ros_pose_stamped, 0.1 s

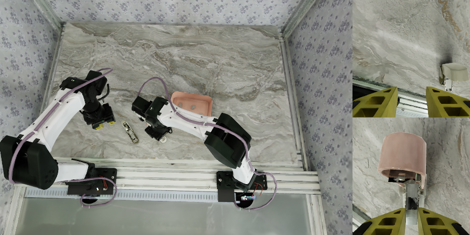R 175 32 43, -11 6 -99, 75 -65 -12, 11. L 198 242 98, -17 -8 -98, 42 -91 0, 27. Camera -31 -37 909, 31 0 -95, 3 -100 0
right_pose: {position: {x: 0.1749, y: 0.0319, z: 0.0427}, orientation: {x: -0.907, y: -0.416, z: 0.038, w: 0.048}}
right_gripper: {position: 0.0109}
left_pose: {position: {x: 0.1976, y: 0.2422, z: 0.0978}, orientation: {x: 0.972, y: 0.215, z: -0.090, w: 0.019}}
left_gripper: {position: 0.0267}

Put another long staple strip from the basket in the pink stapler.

right_gripper: {position: 0.0274}
left_pose: {position: {x: 0.1975, y: 0.2423, z: 0.0977}, orientation: {x: 0.972, y: 0.215, z: -0.090, w: 0.018}}
left_gripper: {position: 0.0268}
